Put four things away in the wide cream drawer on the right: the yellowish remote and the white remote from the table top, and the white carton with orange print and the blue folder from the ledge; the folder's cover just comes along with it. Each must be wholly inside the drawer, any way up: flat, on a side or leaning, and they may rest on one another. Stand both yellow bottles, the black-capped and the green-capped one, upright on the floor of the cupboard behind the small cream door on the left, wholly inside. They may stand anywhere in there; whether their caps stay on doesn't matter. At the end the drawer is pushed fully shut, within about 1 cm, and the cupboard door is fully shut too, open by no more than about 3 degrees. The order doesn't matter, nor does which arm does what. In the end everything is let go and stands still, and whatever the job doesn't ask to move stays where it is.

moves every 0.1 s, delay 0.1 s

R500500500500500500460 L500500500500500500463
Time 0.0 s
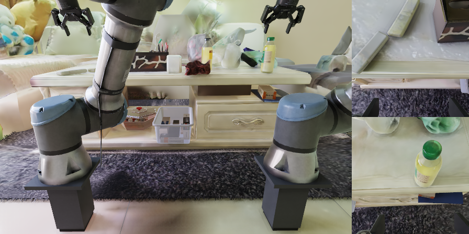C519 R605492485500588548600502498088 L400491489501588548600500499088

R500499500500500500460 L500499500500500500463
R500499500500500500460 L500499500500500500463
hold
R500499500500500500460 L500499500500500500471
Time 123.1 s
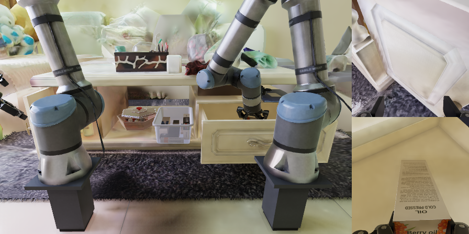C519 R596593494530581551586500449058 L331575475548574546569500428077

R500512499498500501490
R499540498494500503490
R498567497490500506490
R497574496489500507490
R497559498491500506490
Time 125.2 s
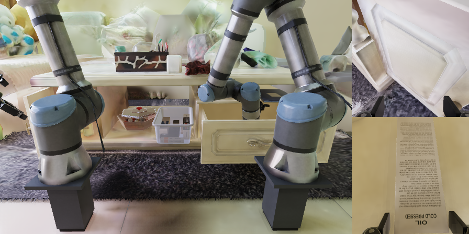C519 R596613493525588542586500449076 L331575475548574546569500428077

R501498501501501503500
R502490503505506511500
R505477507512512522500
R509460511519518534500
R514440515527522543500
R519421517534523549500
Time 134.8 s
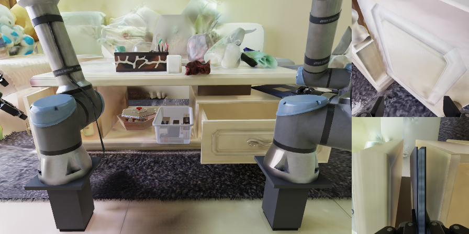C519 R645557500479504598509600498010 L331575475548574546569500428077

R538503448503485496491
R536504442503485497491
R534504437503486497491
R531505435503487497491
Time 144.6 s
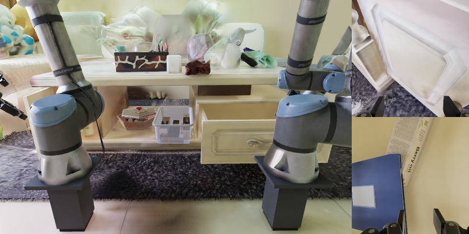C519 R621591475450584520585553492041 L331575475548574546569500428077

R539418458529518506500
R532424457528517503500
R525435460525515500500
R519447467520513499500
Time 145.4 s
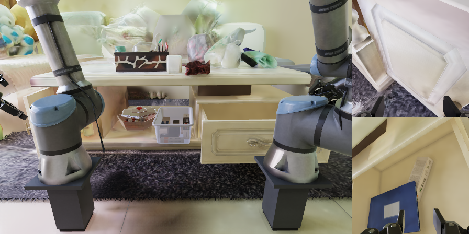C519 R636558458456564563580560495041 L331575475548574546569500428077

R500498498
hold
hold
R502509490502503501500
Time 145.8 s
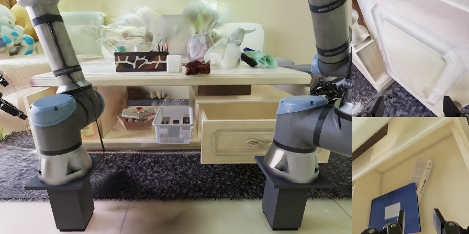C519 R636557457457563564580560495041 L331575475548574546569500428077

R507524470506509503500
R508537450510516504500
R507538446511518504500
R504529456509514503500
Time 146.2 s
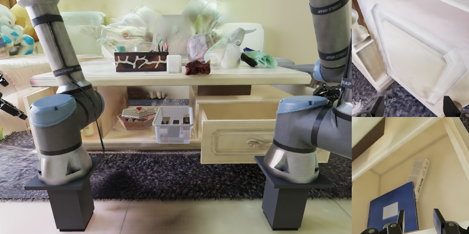C519 R637562451460560569578562492041 L331575475548574546569500428077

R501518471506510502500
R500509484504505501500
R500505493502502500500
R500502497
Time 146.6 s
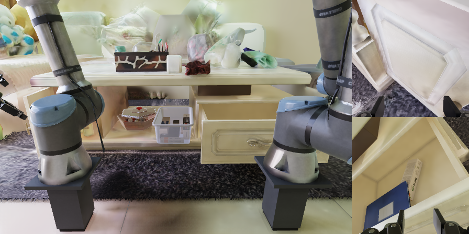C519 R638567443466554577576564489041 L331575475548574546569500428077

hold
hold
R503508500
R508525500500501501500
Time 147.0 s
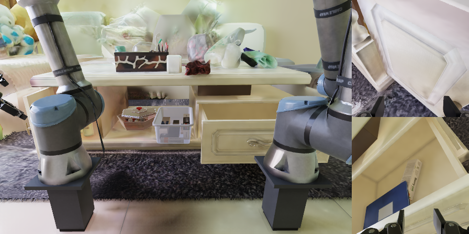C519 R638567442466554577576564489041 L331575475548574546569500428077

R512543499
R512547498
R509538499
R505525499
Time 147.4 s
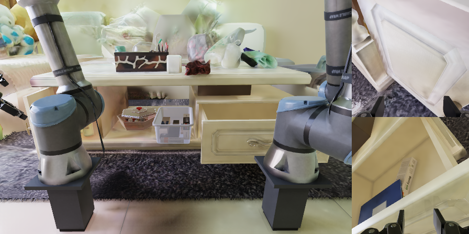C519 R640575442466553578576564488041 L331575475548574546569500428077

R502514500
R501507500
R501503500
hold
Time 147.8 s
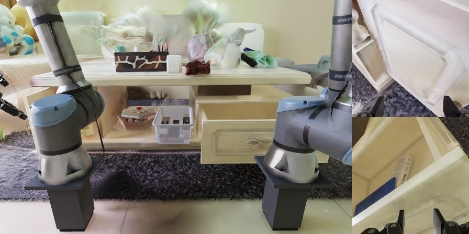C519 R641580441466553578575565488041 L331575475548574546569500428077

hold
hold
R500499503 L503500499
R500499506 L505500499500498500500
R500499511 L511500498501497500500
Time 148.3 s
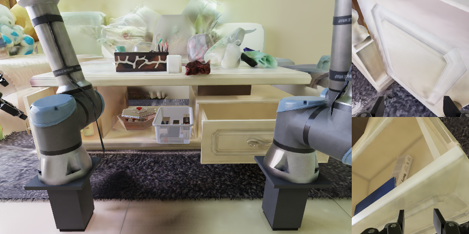C519 R641580442466553578575565488041 L331575475548574546569500428077

R500500515 L516500497501496499500
R500500517 L519499497501495499500
R499500519 L522499497501494499500
R499500520 L523499498502494499500
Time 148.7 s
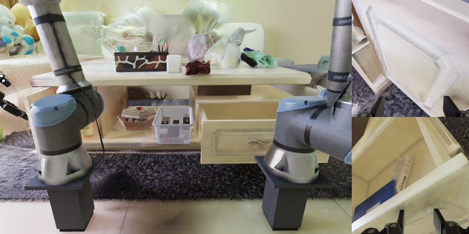C519 R641580445466553578575565488041 L334575474547574548571500430077

R499500521 L524500498502494499500
R499500521 L524500499502494499500
R499500521 L524500500502494499500
R499500521 L524500501502494498500
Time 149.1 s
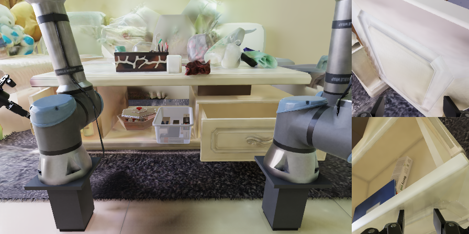C519 R641580450466553578575565488041 L340575474546573552575500434077

R500500521 L524499502502494498500
R500500522 L525499503501494498500
R500500522 L525499504501494499500
R500500517 L519500503501495499500
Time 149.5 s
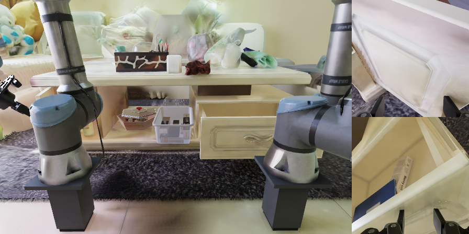C519 R641580455466553578575565488041 L346575474544571555578500437077

R500500517 L518500504501495499500
R500500517 L518500504502495499500
R500500513 L514500504501496499500
R500500514 L516499505501496499500
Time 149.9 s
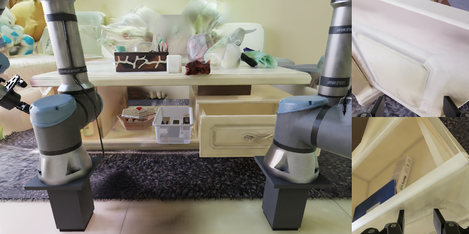C519 R641580459466553578575565488041 L351575475542570557580500441077

R500500516 L517499505501496499500
R500499518 L520499507502495499500
R500499520 L522500508502495499500
R500499516 L517500507502496500500
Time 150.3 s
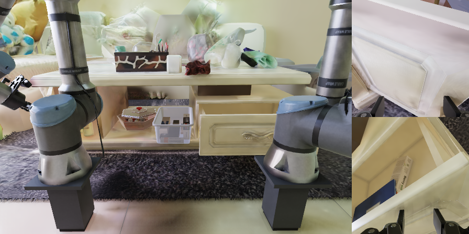C519 R641580463466553577575565488041 L355575476541569559582500443077

R500499516 L517500508501496500500
R500500517 L517500509501495499500
R500500513 L514500507501496499500
R500500515 L515500508501496499500
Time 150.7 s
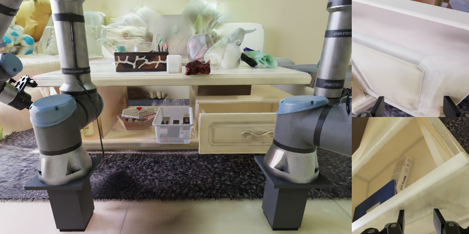C519 R641580467466553577575565488041 L359575478539568562585500447077

R500500516 L516500509501496499500
R500500513 L513499508501497500500
R500500515 L515499510501496500500
R500500516 L516499511502496499500
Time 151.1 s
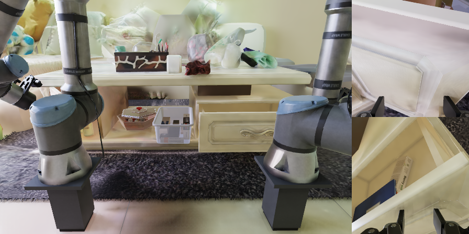C519 R641580470466553577575565488041 L362575480537568564586500449077

R500499513 L513500509501496499500
R501499515 L514500510502496499500
R501499516 L515500511502496499500
R501499513 L512500510501496500500
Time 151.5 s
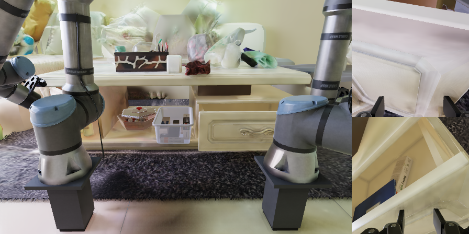C519 R641580473466553577575565488041 L366575482536566566588500452077

R500500515 L513500511501496500500
R500500516 L514499513501496500500
R500500513 L511499510501496499500
R500500515 L512499512502496499500
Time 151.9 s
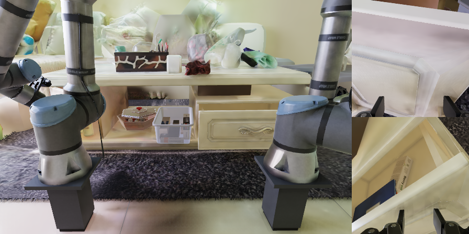C519 R641580477466553577575565488041 L369575485534566567589500455077

R500500516 L513500514502496499500
R500500513 L511500511501497499500
R500500515 L512500513501496500500
R500499516 L512500514501496499500
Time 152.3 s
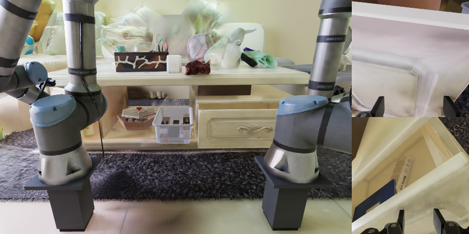C519 R641580480466553577575565488041 L372575488532565569591500458077

R500499513 L510500512501496500500
R500499514 L510500514502496499500
R500499516 L511500515502496499500
R500500513 L509500513502496499500
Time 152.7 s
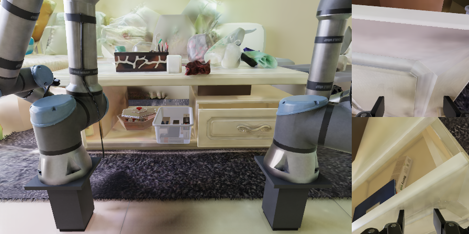C519 R641580484466554577575565488041 L374575491530564571592500461077

R500500515 L510500514502496499500
R500500516 L510500516502496499500
R500500513 L509500513501497500500
R500499515 L509500515501496500500
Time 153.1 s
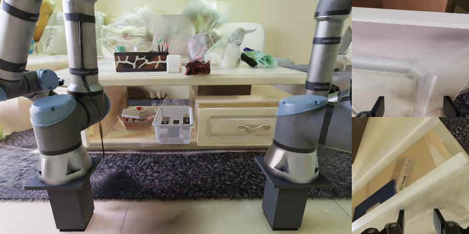C519 R641580487466553577575565488041 L376575495528563573593500464077

R500499516 L509500517501496499500
R500499513 L507500514501496499500
R500499515 L508500515501496499500
R500500515 L508500516502496499500
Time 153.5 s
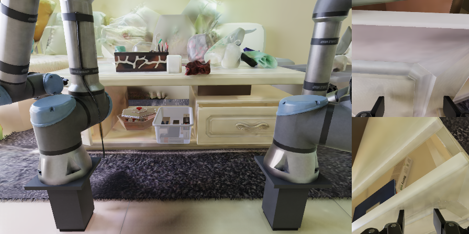C519 R641580491466554577575565488041 L378575498526562574594500467077

R500500513 L507500514501496500500
R500500514 L506500514502496500500
R500500515 L506500514502496500500
R500500513 L505500512501497499500
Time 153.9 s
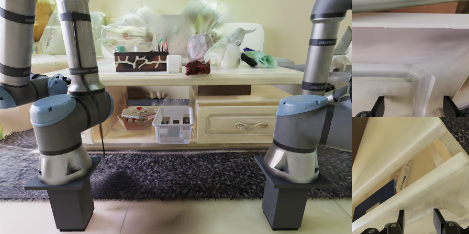C519 R641580494466553577575565488041 L380575502523561576596500470077

R500499514 L505500512501496499500
R500499514 L504500511501497499500
R500499513 L504500511501496499500
R500499511 L503500509501497500500
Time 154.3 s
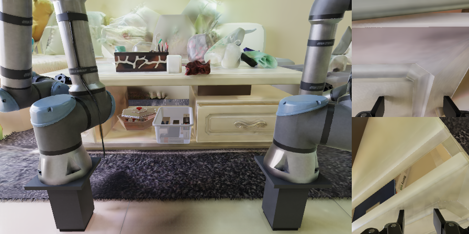C519 R642580497466553577575565488041 L381575505521560577596500473077

R500500510 L503500508
R500500510 L502500508501498500500
R500500509 L502500508501498500500
R500500509 L502500507501497499500
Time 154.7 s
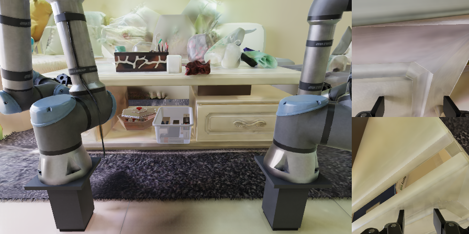C519 R642580500466553577575565488041 L381575507520559578597500475077

R500500508 L502500507
R500499508 L501500506
R500499507 L501500506
R500499507 L501500505501498500500
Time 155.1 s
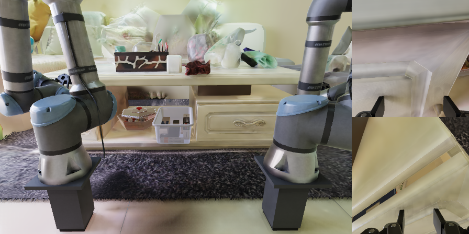C519 R642580502466553577575565488041 L382575508518559579597500477077

R500500506 L500500505
R500500506 L500500505
R500500505 L501500504
R500500505 L501500504
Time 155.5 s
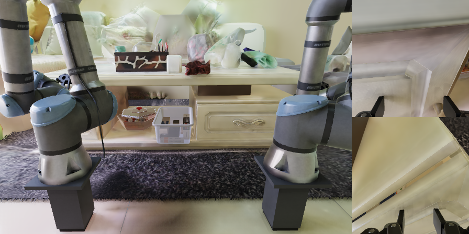C519 R642580503466553578575565488041 L382575510517558579598500479077

R500500505 L501500504500499500500
R500500505 L500500504
R500500504 L500500504
R500500504 L500500504501498500500
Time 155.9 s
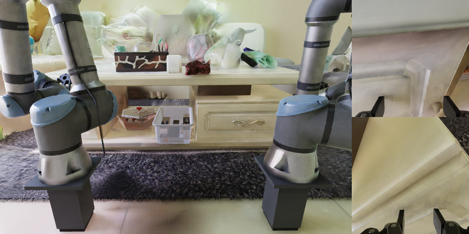C519 R642580504466553578575565488041 L382575510517558580598500479077

R500500504 L500500504
R500500504 L500500504
R500500505 L501500504
R500500504 L501501503
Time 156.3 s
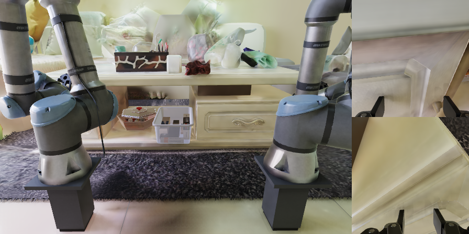C519 R642580505466553578575565488041 L382575511516558580598500481077

R500500503 L500501502
hold
hold
hold
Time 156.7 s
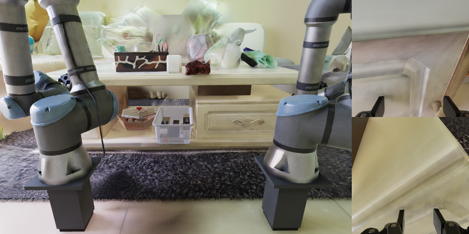C519 R642580506466553578575565488041 L382575512516557580598500481077

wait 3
R500497495 L500496496
R500493491 L500493491
R500490486 L500490487
R499488483 L501488484
R499487482 L501487483
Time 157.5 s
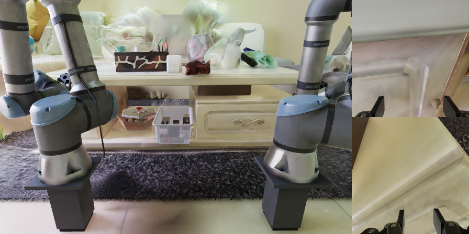C519 R642579504466554577575565488041 L382574511515557580598500481077

R499487481 L501487482
R499486481 L501487482
R499486481 L501487481
R500489485 L501490486
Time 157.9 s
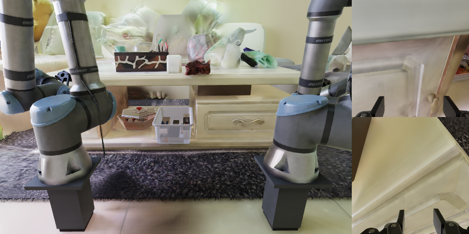C519 R642576500466554577575565488041 L382571506515557580598500481077

R500493490 L501493490
R500496494 L501496494
R500498496 L501498497
R499499498 L501499498
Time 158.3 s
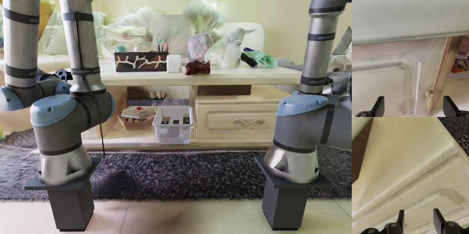C519 R642574498466554577575565488041 L382569504515557580598500481077

R499499498
hold
hold
hold
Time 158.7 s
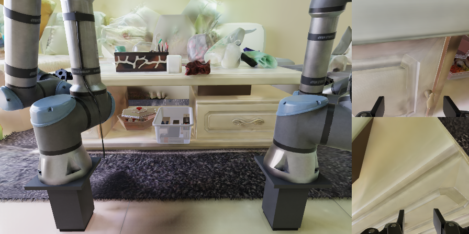C519 R641574497466554577575565488041 L382569503515557580598500481077

hold
hold
hold
hold
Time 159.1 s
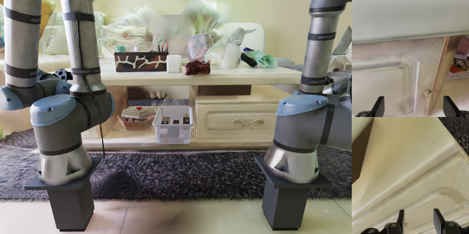C519 R641574497466553577575565488041 L382569503515557580598500481077

hold
hold
hold
hold
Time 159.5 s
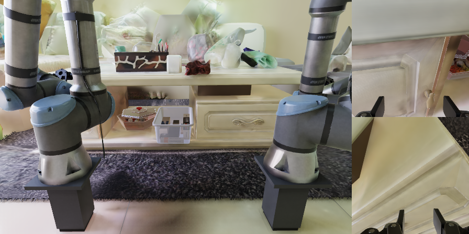C519 R641574497466553578575565488041 L382569503515557580598500481077

hold
hold
hold
hold
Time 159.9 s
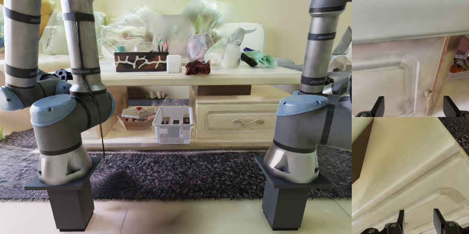C519 R641574497466553578575565488041 L382569503516557580598500481077

done
